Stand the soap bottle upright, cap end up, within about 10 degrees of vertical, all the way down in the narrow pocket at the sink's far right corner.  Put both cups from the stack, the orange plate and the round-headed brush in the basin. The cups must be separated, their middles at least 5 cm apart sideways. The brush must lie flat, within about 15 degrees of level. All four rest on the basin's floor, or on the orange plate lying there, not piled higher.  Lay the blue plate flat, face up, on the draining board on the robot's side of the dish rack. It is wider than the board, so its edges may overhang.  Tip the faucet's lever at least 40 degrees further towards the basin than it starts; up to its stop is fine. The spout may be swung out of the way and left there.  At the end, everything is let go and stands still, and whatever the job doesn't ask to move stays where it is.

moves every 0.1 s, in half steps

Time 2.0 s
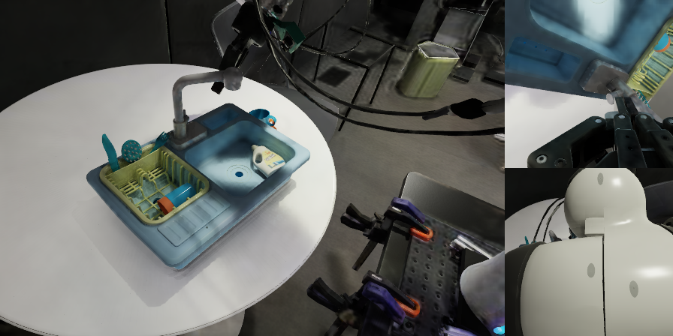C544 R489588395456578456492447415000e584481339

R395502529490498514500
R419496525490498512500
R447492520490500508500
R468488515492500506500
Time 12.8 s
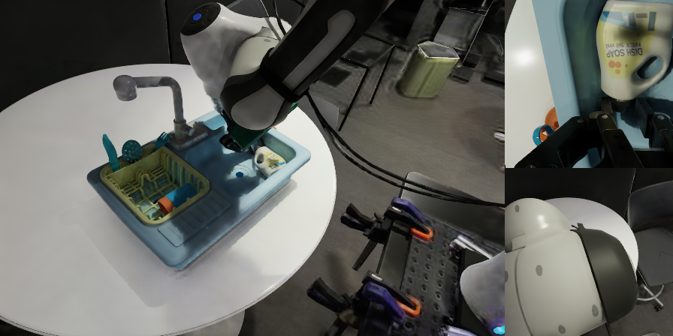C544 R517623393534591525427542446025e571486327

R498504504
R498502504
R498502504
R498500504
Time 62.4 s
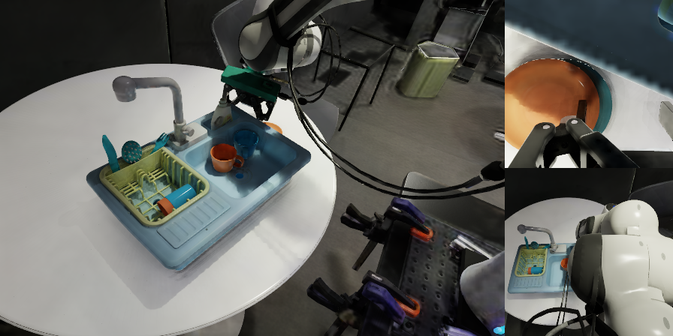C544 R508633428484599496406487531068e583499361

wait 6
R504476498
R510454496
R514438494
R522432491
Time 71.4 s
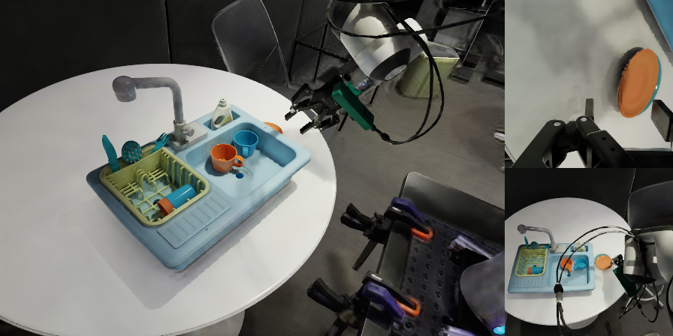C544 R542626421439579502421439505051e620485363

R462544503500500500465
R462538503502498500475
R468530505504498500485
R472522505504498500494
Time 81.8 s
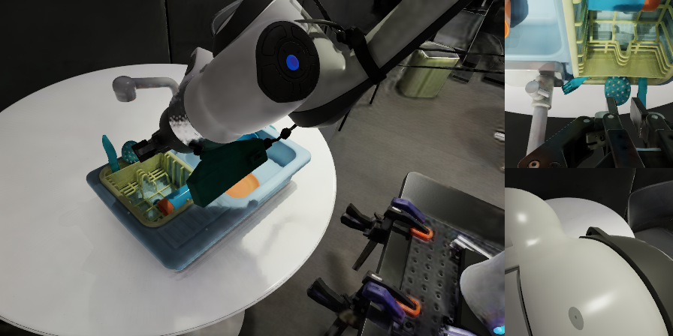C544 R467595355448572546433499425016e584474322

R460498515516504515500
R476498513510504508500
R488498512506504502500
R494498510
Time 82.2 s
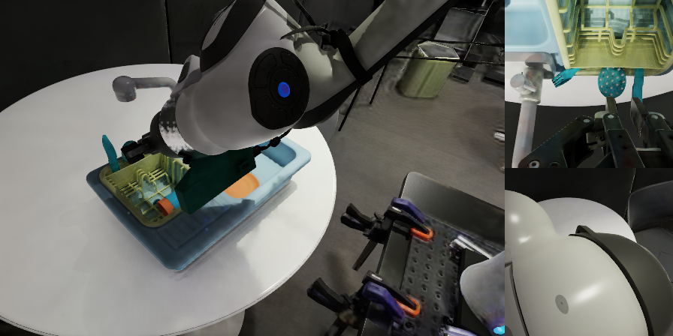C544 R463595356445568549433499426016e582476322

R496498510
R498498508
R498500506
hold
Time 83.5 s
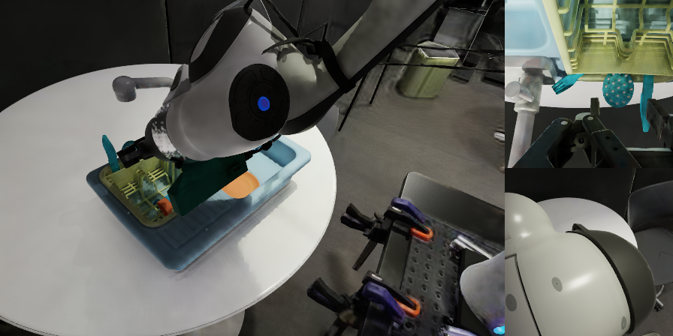C544 R460600360447568551432501427047e577480324

R459558529
R465544525
R469530521
R475520519
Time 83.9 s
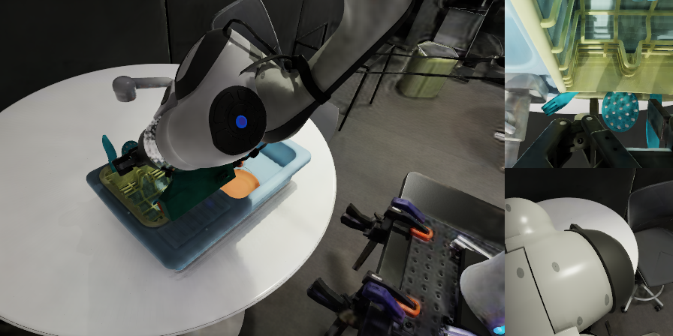C544 R456608363447568551432502427048e571486327

R477514519
R485508516
R490504510
R494502506
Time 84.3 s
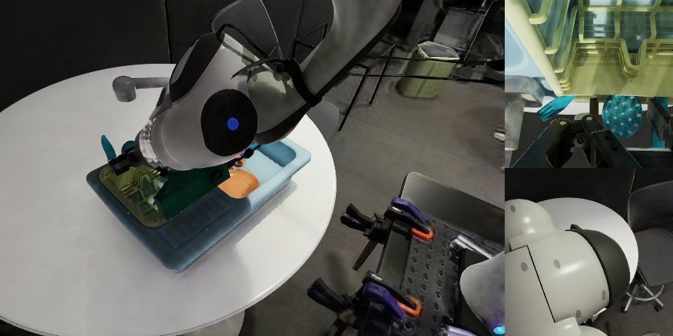C544 R454609364447567551431501427048e569488328

R496500504
R498498502
hold
hold
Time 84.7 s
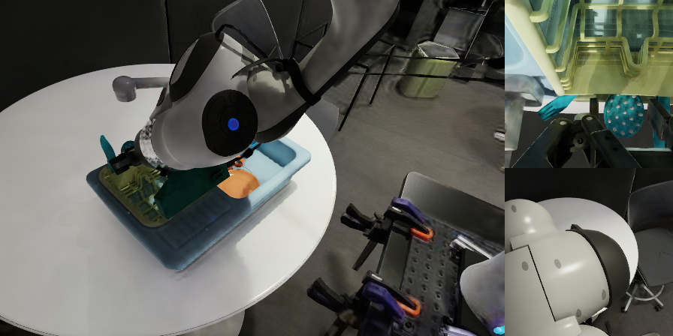C544 R454609365446567552432501427048e569488329

hold
hold
R500500496
R500502496
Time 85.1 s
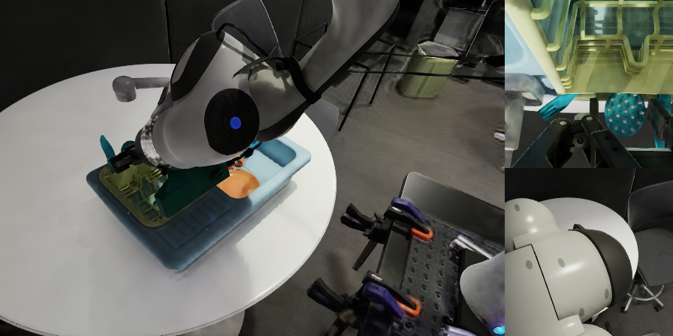C544 R454609365445567551432500427048e569488329

R500502496
hold
hold
hold
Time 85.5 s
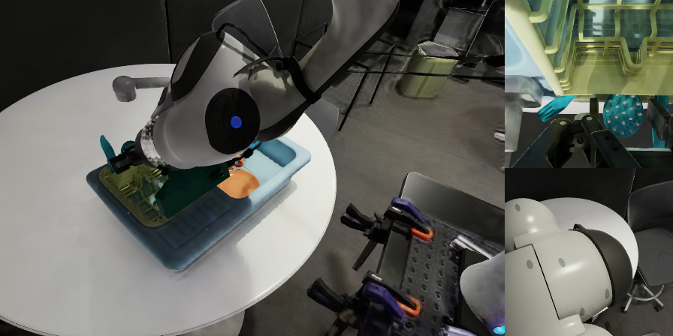C544 R454609365445567550432500427048e569488329

hold
hold
R500500500500500498460
R500500500500500498460
R500500502500500498460
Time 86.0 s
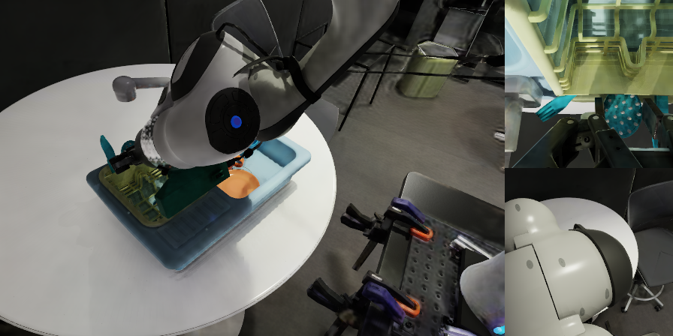C544 R453609365445567550432500427038e569488329

R500500502500500498462
R500482502504500502462
R500466502506500506462
R502448502510500508490
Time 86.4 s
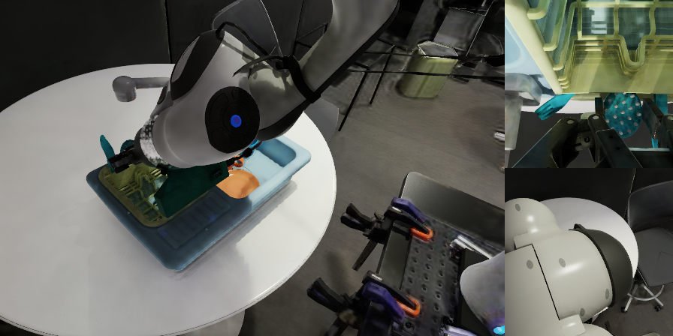C544 R453608365445566550432500426038e570488329

R504432502512500512490
R508424500514502512490
R514426500514504512490
R520432499514504512490
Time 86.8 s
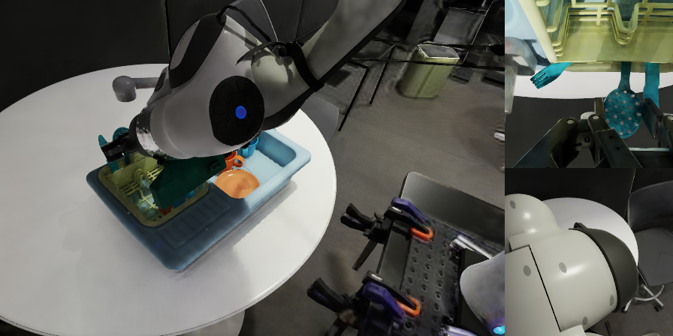C544 R451600365441562552433499425038e572485328

R524438497514504510490
R540450485508504506490
R555460472504504500490
R575468462496506494490
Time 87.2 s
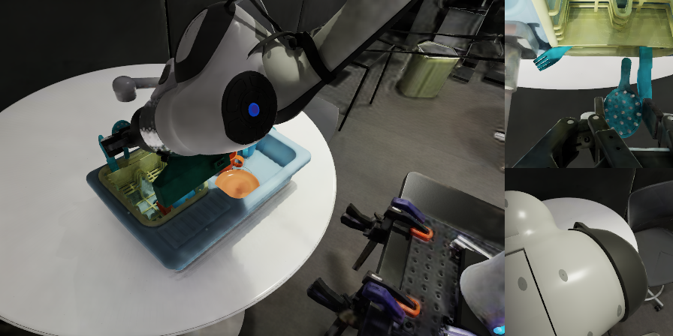C544 R453595362440560553434499425038e576481326

R589474457490508486490
R607482465477510473490
R619488478465512463490
R616492490463512461490
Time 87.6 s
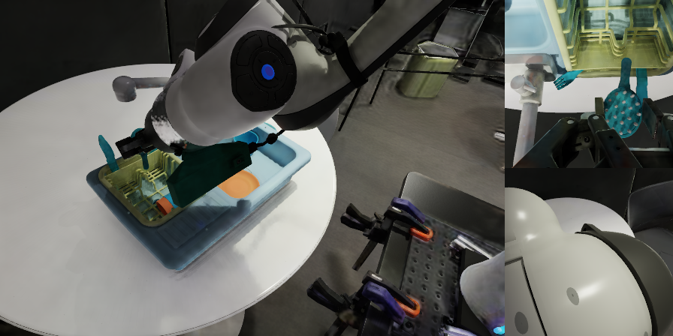C544 R464595357451574546429497429038e582476324

R604492497467510465490
R602498495467510465490
R592502489471508469490
R598506487469508465490
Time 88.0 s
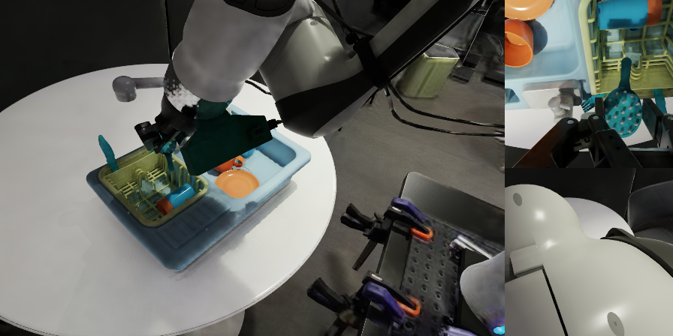C544 R474594357465588533425495434038e589472324

R590506489473506467490
R608510489465510459490
R618516492452514450490
R626522494438518446490
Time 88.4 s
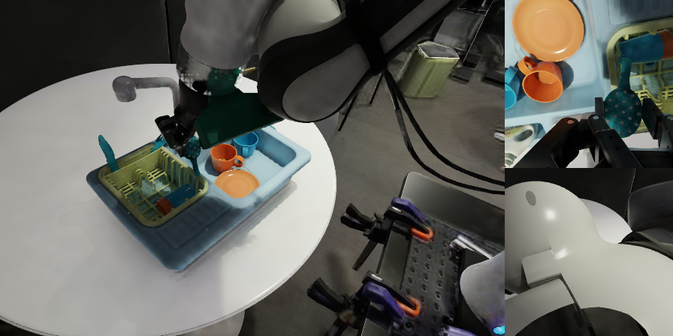C544 R486597358484598516419496441038e592471326

R616528500428520446490
R600532503422522449490
R582538501419522453490
R566542498419522455490
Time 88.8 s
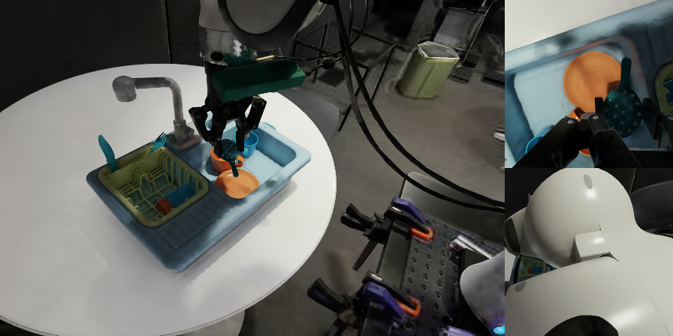C544 R503600361508598481412498453038e592474334

R548548496429520462490
R534552495437518468490
R516566495453512476490
R506576492467506483490
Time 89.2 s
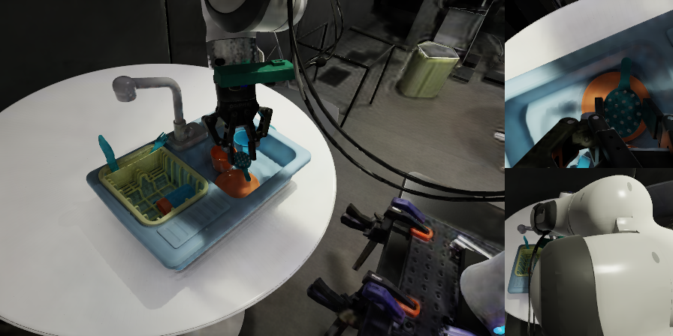C544 R508609364517588455407499462038e587485348

R496578490478502487490
R494576488484500489490
R498562488490498492490
R500550490494496492490
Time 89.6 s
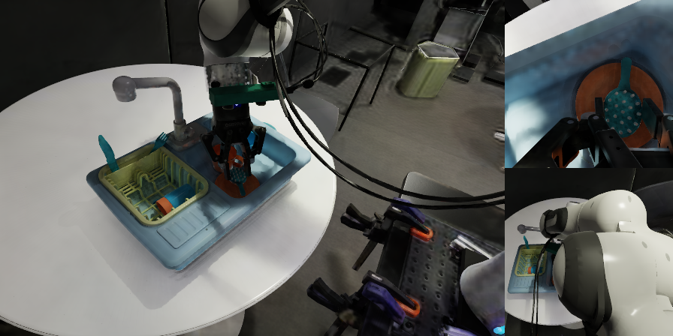C544 R507621364518584448407498464038e583494355

R504530490498494494490
R504516492500494494490
R508506492502494494490
R510502494502494494490
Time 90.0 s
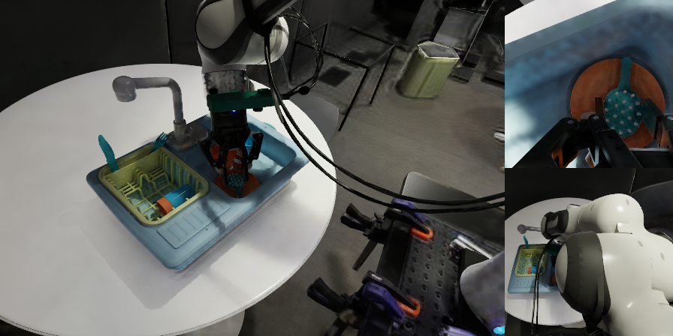C544 R506623364518583447407497464038e582496357

R512502494502494494490
R512502494502494494490
R512502492502496494490
R510498494500496494490
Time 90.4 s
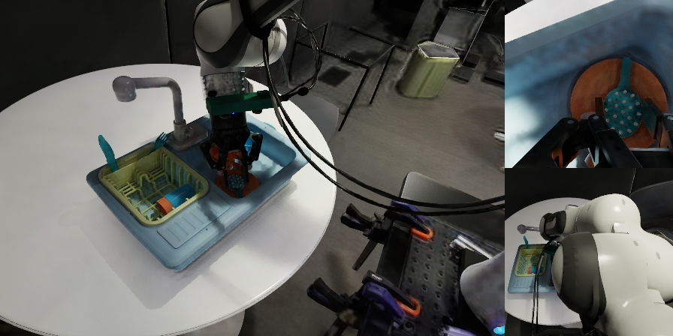C544 R506624363520583448407499463038e581497356

R510496496
R510494498
R506494500
R504494500
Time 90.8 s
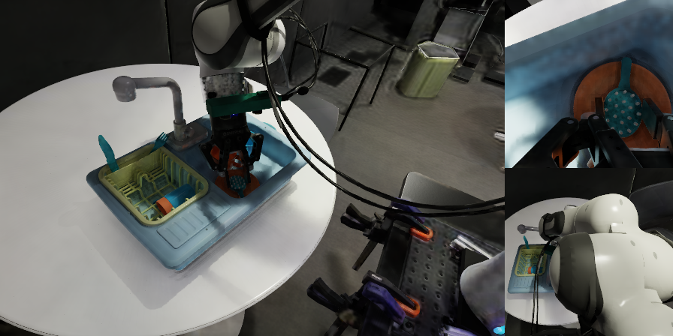C544 R507624363522583448408500462038e580497356

R502494500
R502496500
hold
hold
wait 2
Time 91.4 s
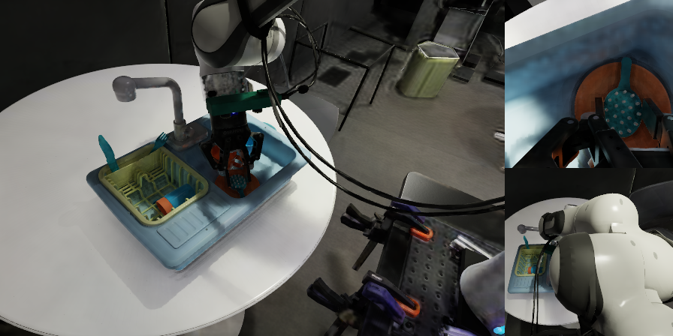C544 R507623363522583448408500462038e580496355

R500500498500502500514
R500500498500502500510
R500500498500502500510
R500498498
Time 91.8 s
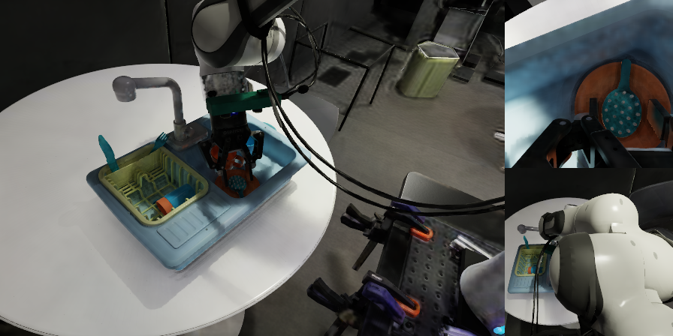C544 R507623363522583448408500462048e580496355

R500480500
R500464502
R504430496
R506404490
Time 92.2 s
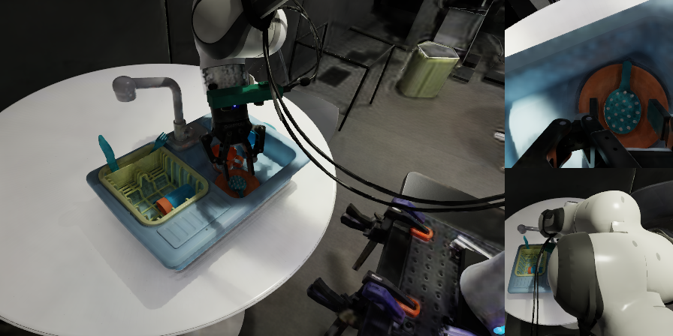C544 R508618364523583449408501461048e582494354

R512396488500504504500
R516398489500506508500
R528424509503510516500
R537450531505514524500
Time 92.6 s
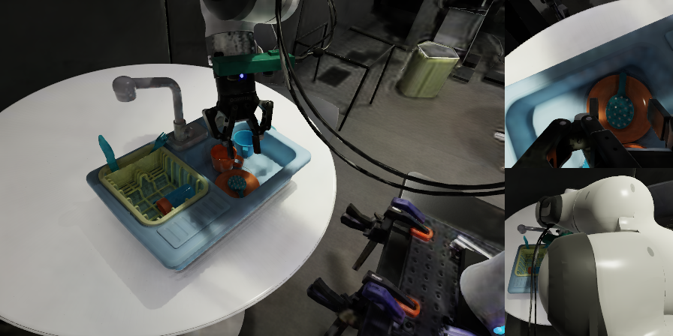C544 R510604366519585451407500464048e588485349

R546478568511518536500
R551498596514520548500
R558506614518524555500
R562508620522524557500
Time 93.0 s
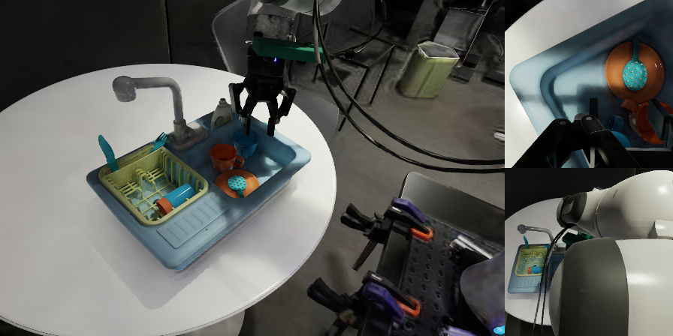C544 R517603382495590456405482474048e598478347

R562506624524524559500
R560504624526524557500
R558502626526524557500
R556502628528524557500
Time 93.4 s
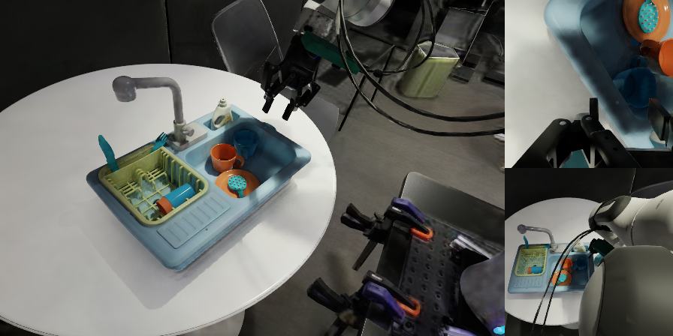C544 R527603402464588468411458483048e608474347

R552510624526524553500
R548518622526522549500
R539542603523518541500
R527564587517514533500
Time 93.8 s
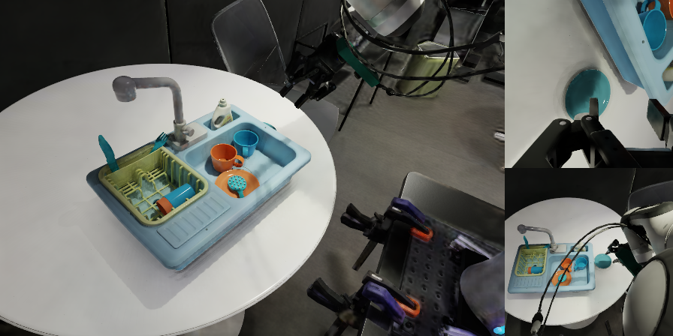C544 R536605419442580483421440487048e615476351

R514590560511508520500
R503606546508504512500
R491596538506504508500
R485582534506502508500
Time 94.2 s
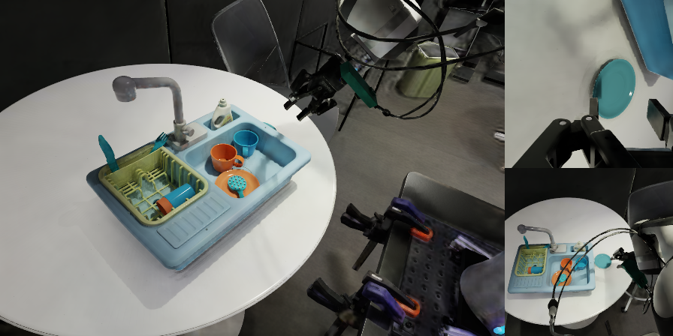C544 R540618423438577485424436487048e618482360

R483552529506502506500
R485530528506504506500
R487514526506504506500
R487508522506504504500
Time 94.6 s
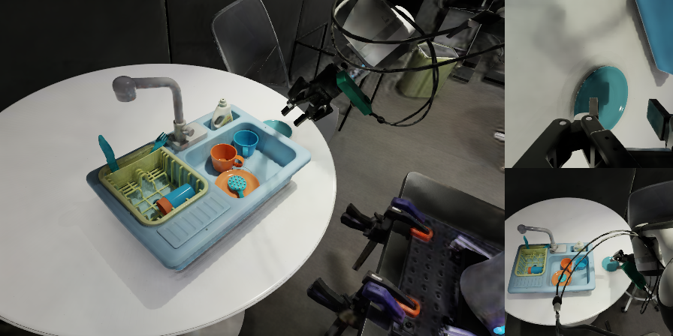C544 R539622424437576485425436487048e618486364

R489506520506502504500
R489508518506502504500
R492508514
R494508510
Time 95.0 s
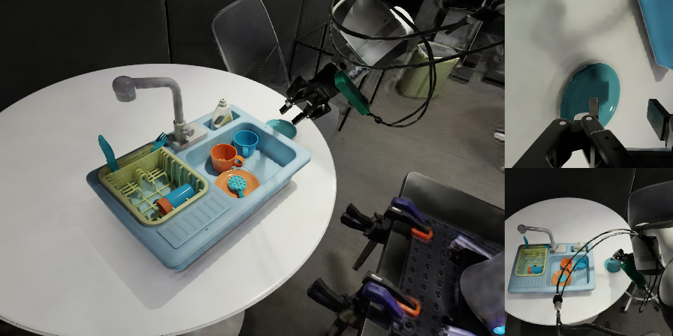C544 R538622426436576487425435486048e618487365

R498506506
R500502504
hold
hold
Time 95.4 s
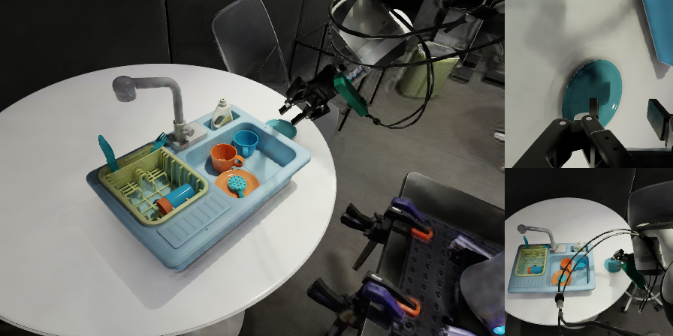C544 R538623427435575488426434486048e618488366

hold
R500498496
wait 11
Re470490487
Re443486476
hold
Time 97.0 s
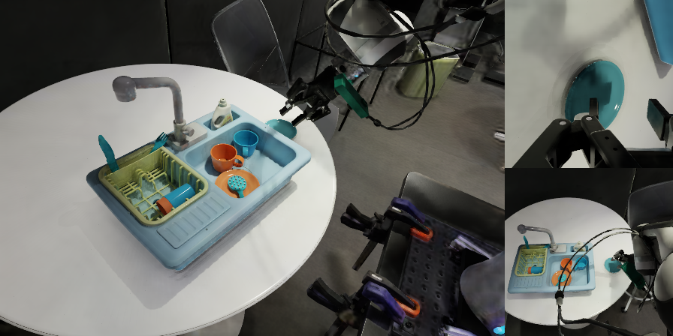C544 R539624426436576489425435487048e616487365

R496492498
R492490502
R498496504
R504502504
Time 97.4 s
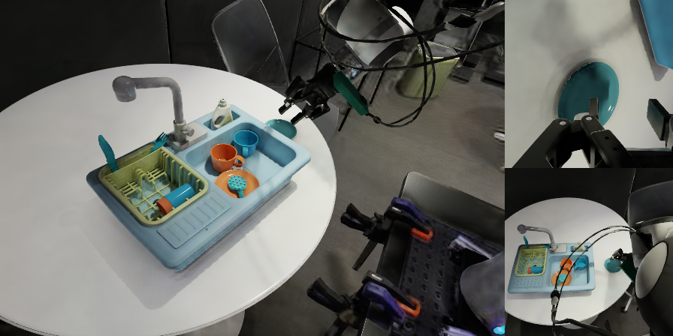C544 R538622426436576488425435486048e611485362

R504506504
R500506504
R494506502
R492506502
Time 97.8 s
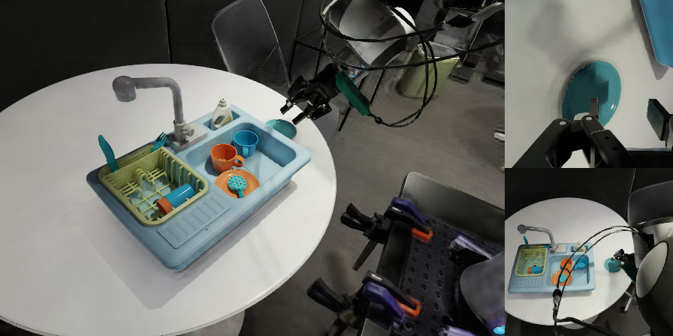C544 R539622426436576488426434486048e612486362

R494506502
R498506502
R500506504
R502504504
